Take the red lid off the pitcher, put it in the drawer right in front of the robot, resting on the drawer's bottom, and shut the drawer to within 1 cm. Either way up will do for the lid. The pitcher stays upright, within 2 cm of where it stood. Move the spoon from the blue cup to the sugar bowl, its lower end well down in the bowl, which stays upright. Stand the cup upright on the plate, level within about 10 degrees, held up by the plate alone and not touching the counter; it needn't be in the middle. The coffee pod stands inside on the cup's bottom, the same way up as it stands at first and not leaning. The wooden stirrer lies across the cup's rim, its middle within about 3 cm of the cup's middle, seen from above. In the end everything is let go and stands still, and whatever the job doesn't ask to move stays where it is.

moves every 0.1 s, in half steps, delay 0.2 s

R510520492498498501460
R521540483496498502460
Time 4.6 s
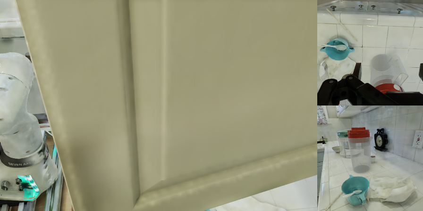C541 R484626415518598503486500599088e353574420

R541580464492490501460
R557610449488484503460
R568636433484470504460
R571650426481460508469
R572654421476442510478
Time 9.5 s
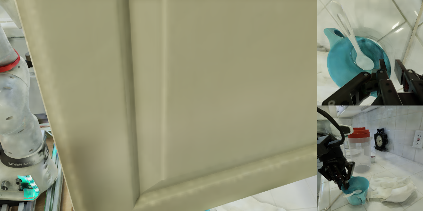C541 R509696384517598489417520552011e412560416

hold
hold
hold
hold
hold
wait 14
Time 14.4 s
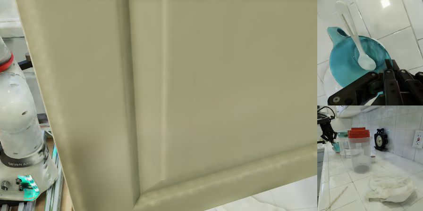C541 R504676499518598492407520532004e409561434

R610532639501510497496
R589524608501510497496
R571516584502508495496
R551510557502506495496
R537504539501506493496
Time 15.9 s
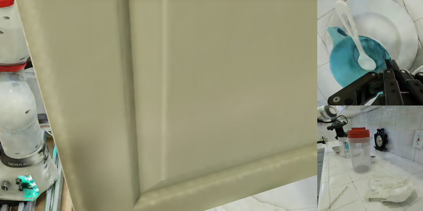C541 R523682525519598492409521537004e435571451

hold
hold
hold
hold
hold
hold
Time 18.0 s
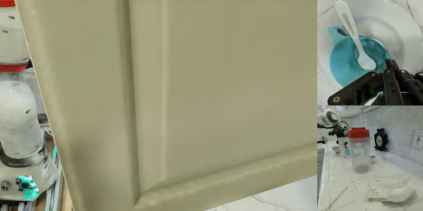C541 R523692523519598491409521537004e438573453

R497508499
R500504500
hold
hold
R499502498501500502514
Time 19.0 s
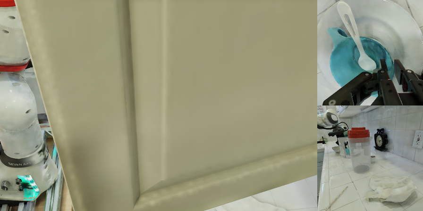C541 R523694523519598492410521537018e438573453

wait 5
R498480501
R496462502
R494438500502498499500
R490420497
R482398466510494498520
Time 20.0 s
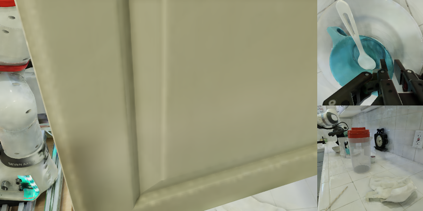C541 R523691525519598494410520538018e436571451

R472384436520492496520
R480392394530486499517
R489408362535482501508
R502446361532480509500
R512478374527478513500
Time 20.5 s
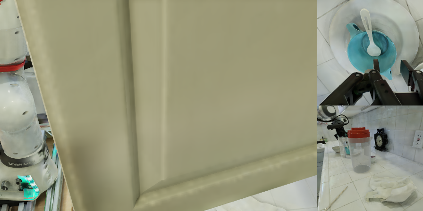C541 R524675517518598510408513536038e429566444

R511502416519480514500
R507518448512484514500
R494516479505488513500
R488510496502490510500
R489504505500492506500
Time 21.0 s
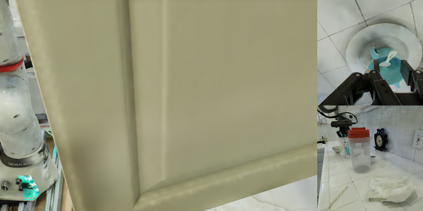C541 R529673499510596525404502529038e424563436

R491498506500494504500
R491496506500496504500
R491496506500496504500
R493496505
R498496505
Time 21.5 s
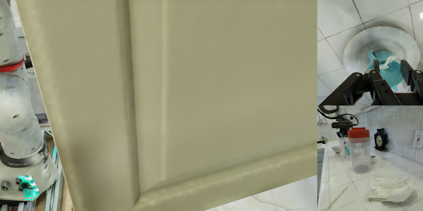C541 R528674499508597525404501528038e424563436

R500498504
hold
hold
hold
hold
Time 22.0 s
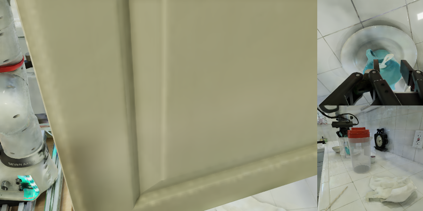C541 R527673500507597525404500527038e425563437

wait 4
R497522508500504500500
R493546516500508500500
R495562519500508500500
R498572520501510497500
R500564515501508497500
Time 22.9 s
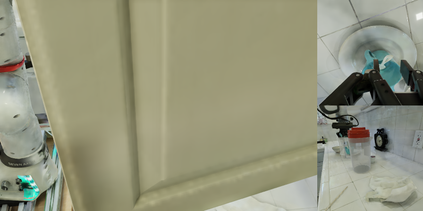C541 R527678502505597525404498527038e427564438

R500552511500508496500
R498530505500506496500
R497514503500506496500
R496504502500506496500
R496500500500506496500
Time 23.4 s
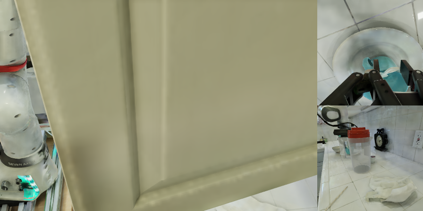C541 R527686504505597525404498528038e432566440

R496500500500506496500
R496500500500506496500
R495500498499506498500
R492500497
R493498494
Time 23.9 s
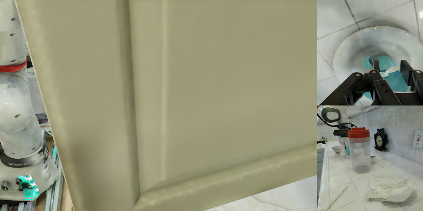C541 R527687504507596525405499530038e432566440

R496496495
R498494494
R498494494
R498496496
R498498496
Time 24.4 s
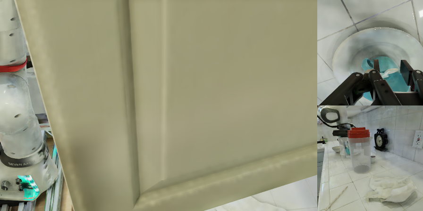C541 R527687504507596525405499531038e431566440

hold
hold
hold
hold
R500500500500500500462
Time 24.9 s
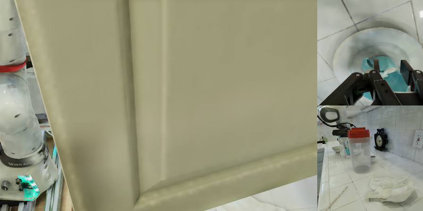C541 R527686504508597525405500531038e431566440

R500500500500500500462
R500500500500500500465
R500500500500500500475
R500500500500500500485
R500500500500500500488
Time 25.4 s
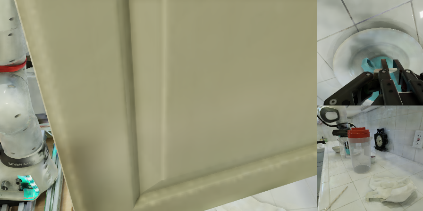C541 R527686504508597525405500531012e430566440

R500500500500500500488
R500500500500500500488
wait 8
R500480496
R498460490
R496430484
R493406477
R492400475
R493402477
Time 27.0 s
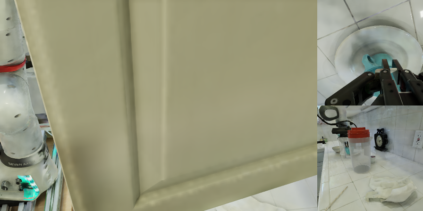C541 R526678502508596525405500531012e426564438

R490414497501502502490
R487424516501506502490
R477442561501510502490
R466456602500512504490
R439478633501518502490
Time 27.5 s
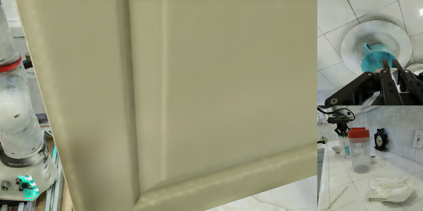C541 R523663504510596525406501535012e417561436

R423494646502522499490
R408516630506526493490
R400532610509526490490
R405546573513522490490
R413550546514518492490
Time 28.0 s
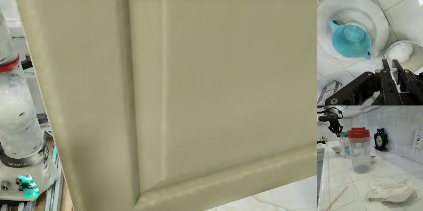C541 R508663528515596525411502546012e414561438

R439540520515512494490
R458530508514508497490
R479514502510506498490
R490502502507504501490
R495494504506502500490
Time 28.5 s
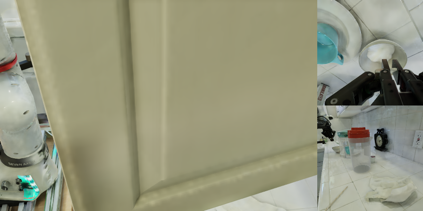C541 R496672533520593530415501552012e411560438

R499492507506502500490
R499492507
R497494508
R496496506
R497498503
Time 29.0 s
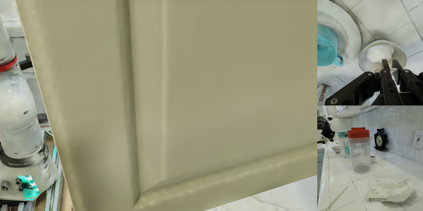C541 R496671534520593531416500554012e410560438

hold
hold
hold
hold
R498522496
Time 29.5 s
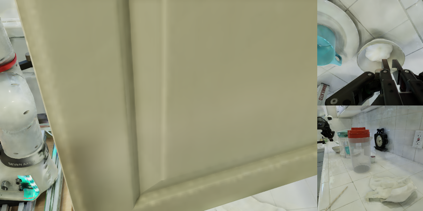C541 R495671534520593532416500554012e410560438

R497542493
R495566493
R497582497
R500582504
R503578507
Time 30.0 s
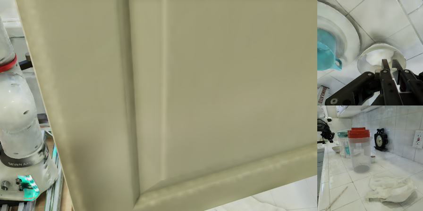C541 R494677532521592532416501554012e411561439

R505562511
R507550512
R507534512
R505522513
R505514511
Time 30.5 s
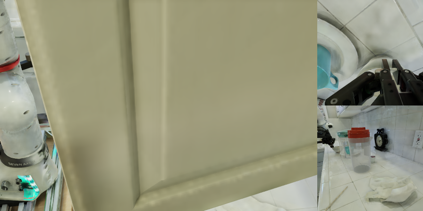C541 R494687531520592532416500554012e416562442

R505510511
R506510510
R506510510
R506510510
R506506510
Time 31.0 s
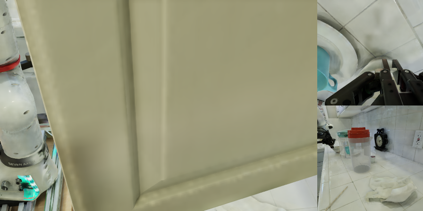C541 R494688532521592532415500553012e418562443

R507504508
R507500506
R505498502
hold
hold
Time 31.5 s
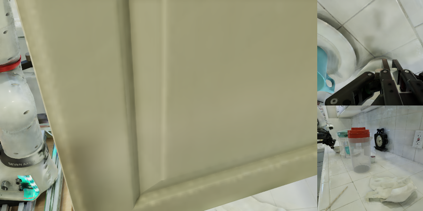C541 R494689533520592532415500553012e419563443

hold
hold
hold
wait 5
R497500499498500501528
R497500499498500501528
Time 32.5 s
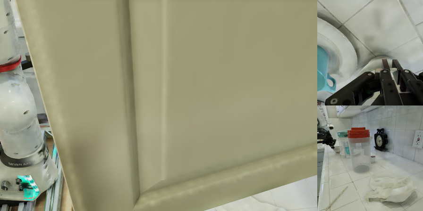C541 R495689533520592532415500553013e420563444

R497500499498500501527
R497500499499500503518
R497498499499500503509
hold
hold
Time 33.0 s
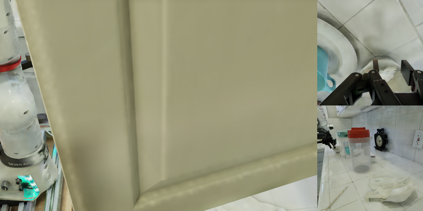C541 R494689533520593532415500553040e420563444

R501496502
hold
hold
hold
hold
